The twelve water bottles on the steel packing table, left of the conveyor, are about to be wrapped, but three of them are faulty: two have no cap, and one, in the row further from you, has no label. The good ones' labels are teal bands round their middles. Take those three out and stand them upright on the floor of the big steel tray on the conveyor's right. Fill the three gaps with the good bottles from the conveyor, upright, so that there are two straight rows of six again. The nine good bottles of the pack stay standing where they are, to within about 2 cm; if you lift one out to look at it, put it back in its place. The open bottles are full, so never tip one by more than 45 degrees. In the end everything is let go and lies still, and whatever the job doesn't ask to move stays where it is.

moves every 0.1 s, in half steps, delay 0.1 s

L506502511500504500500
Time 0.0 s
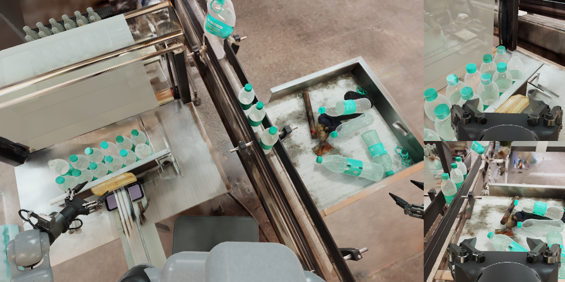C570 R650711288463561570589501546090e629691163 L394744297530559575592503462089e392713157

L513504522501510498500
L530510549503520497491e447462546
L542514568504528495491e430454573
L548524579502534494486
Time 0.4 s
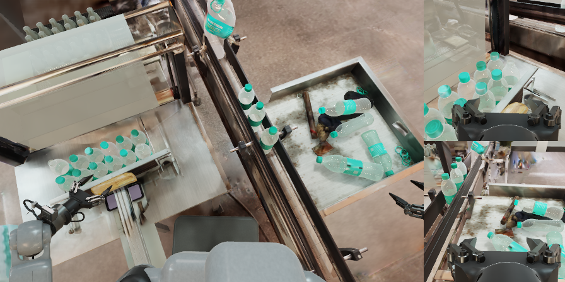C570 R650711288463561570589501546090e629691163 L399745304539556573588503452084e386710165

L549524588503536493490
L550522591503536493486
L547522592503536493490
L543522586503532493488
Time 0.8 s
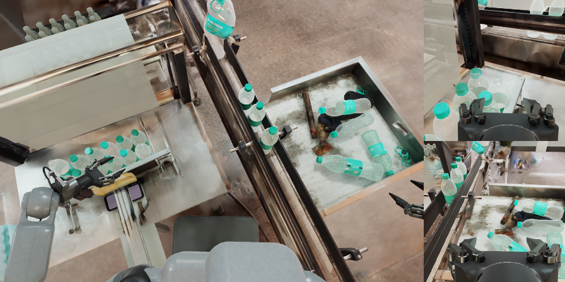C570 R650711288463561570589501546090e629691163 L411748322560552561571500429068e371704189

L537522579502528494492
L523516556501520498493
L509512536500512500500
L500508515
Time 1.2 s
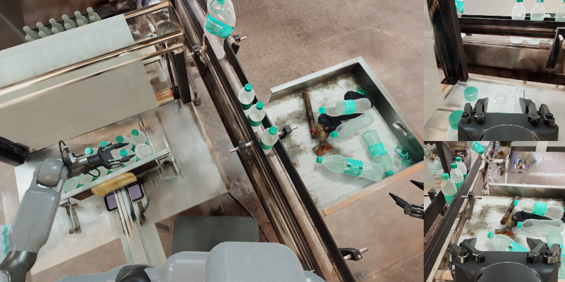C570 R650711288463561570589501546090e629691163 L419751336572548549556500417057e365698212

L499506504
hold
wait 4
L507506505
L514514508
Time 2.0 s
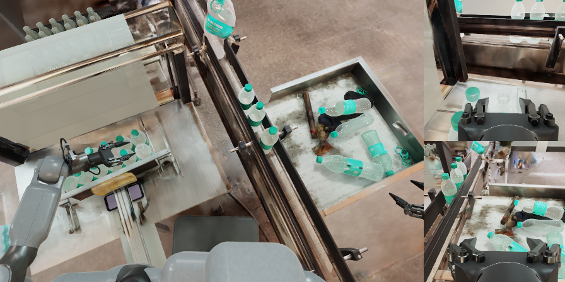C570 R650711288463561570589501546090e629691163 L419752338573548549555500417056e365697215

L526524515500500500493
L536532518500500500493
L533528513500502500493
L524520510
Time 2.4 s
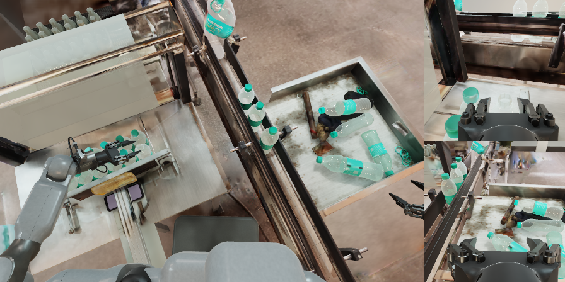C570 R650711288463561570589501546090e629691163 L423756341573548549556500417050e365696219

L510510506498500499460
L504504501500500500460
L500502500500500500464
L501502498500500500475
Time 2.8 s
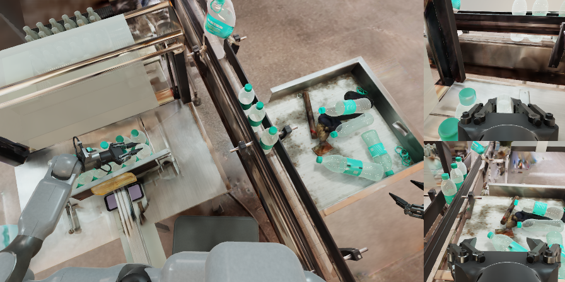C570 R650711288463561570589501546090e629691163 L426758342573548549555500417025e365696222

L501502498500500500475
L501502498500500500475
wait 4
L500488500
L500476500
Re492464493 L502440501
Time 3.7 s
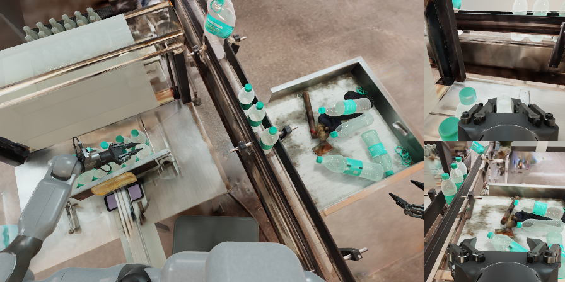C570 R650711288463561570589501546090e629690162 L426758342573548549556499417026e365696221

Re488452491 L507404503
R491508496498500499500 L511376504505504498490
R474500505502496501500 L509368506505504498490
R438498516503488503500e490462494 L506364507505502498490
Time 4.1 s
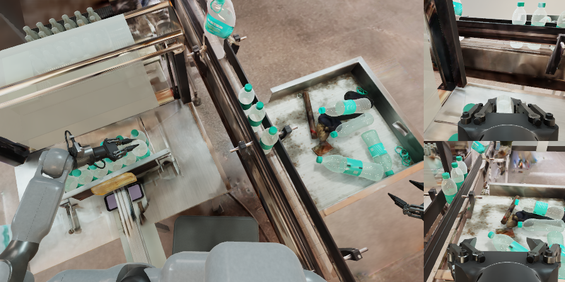C570 R649711288462561570588500547090e628686161 L426743341573550548556498417026e365696219

R411498523504484506500e487454495 L503364508507500498490
R393508524502482505500 L504364506507502498490
R386506528505480504500 L504364506506502500490
R377502529506478507500e502480507 L510378506506502500490
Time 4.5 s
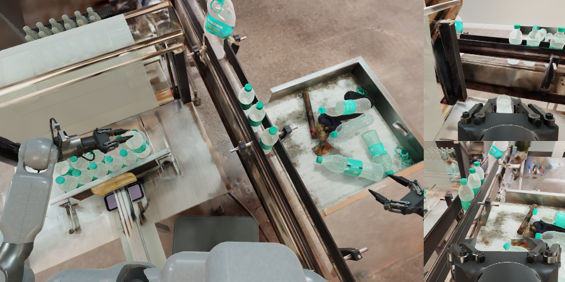C570 R631711293453558567583501556090e627682161 L426719341573549547555497417026e365696220

R376500530506478507500e504476512 L518390503507502498490
R379506529504478506500 L555412492505512498490
R374502530505478509500 L586422485505522498490
R373500532505478509500 L618442474504532500490
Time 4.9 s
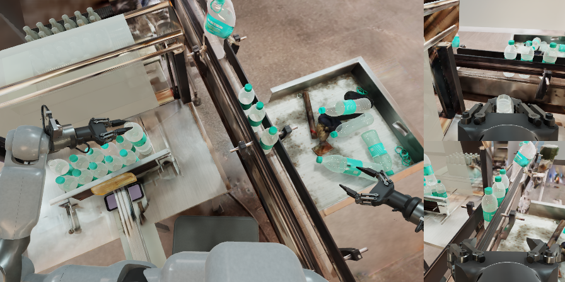C570 R608712298442554561573502568090e629682164 L434702340576549543550498414026e366693226

R374502530505478509500e524492537 L630456470504536500490
R372500529507478509500e527490545 L637468468503532499490
R373504527505478509500 L637474468503526499490
R373502527503478510500 L638476467503518499490
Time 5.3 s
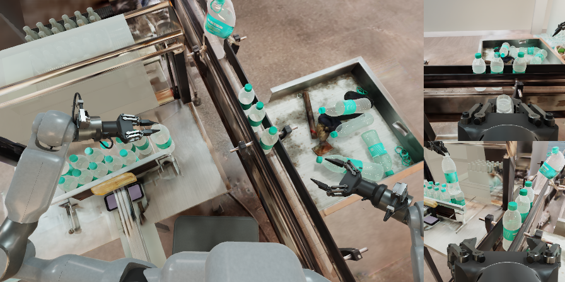C570 R587712304433550555564501577090e633683170 L457697335583549527532498405026e367687236

R372502529504478510500 L640476467503512499490
R370502528504478510500 L639478465504510500490e522454547
R369502526503476510500 L640478463504510500490e528446550
R377502522502478512500 L638478462504508501490
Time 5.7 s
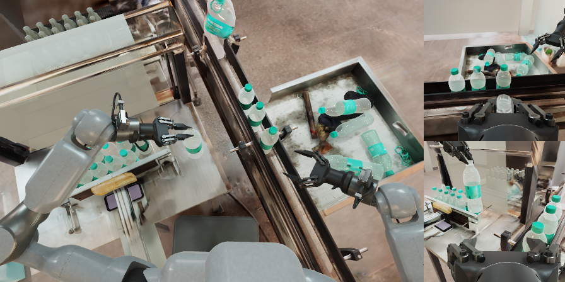C570 R560713310423545545551499586090e641687186 L489694329585548520523498403026e372680248

R384502521502480512500 L637478464
R415500514501486509500 L637476464
R441500507499490508500 L634476465e557428557
R471500503499496508500 L616478468e557422542
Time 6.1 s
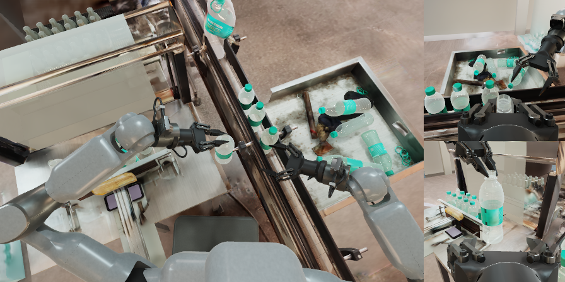C570 R542713314417542537540498592090e646692203 L517692322585549518521498402026e381670261

R487500501497500507500 L595480477
R496502500496502505500 L563484488
R496502500496500505500 L543480489
R496500500498500506500 L520480497e514466493
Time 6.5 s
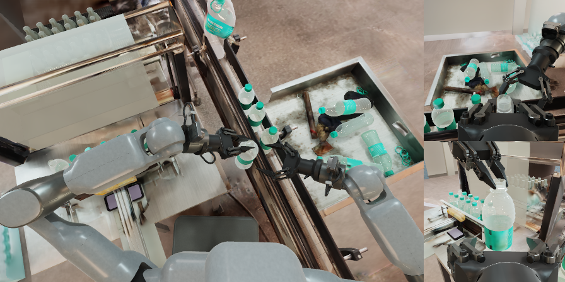C570 R540713314416542536539498592090e646692205 L534691318585550517521499402026e390659268

R497498501498502506500 L509480499e507470488
L500484504
L503486503
L504484501
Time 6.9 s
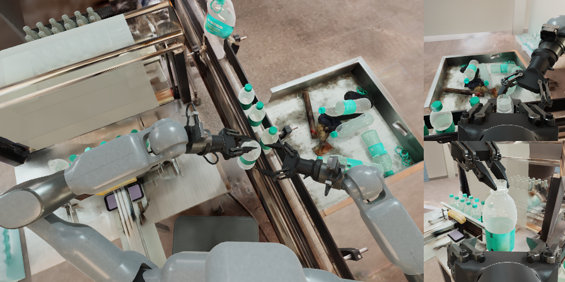C570 R539713314416540536539500592090e646692205 L535691317585550517520499402026e392656268

L504482501
L504486501
L504490501
L502496501
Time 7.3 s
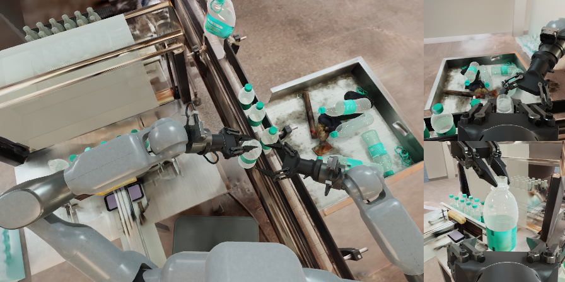C570 R540713314416540536539500592090e646692205 L535689318586549518520500402026e392656267

hold
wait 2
R490500504
R482500508
R463500511499498502494
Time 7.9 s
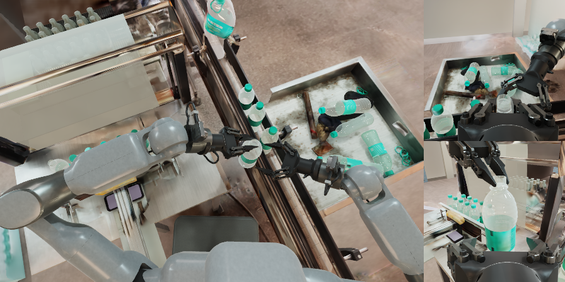C570 R539713315416540537540500592090e646693207 L535689318586548518520500402026e392655268

R450500517499498502494
R454500512500496500494
R465498506
R483498504500498500460
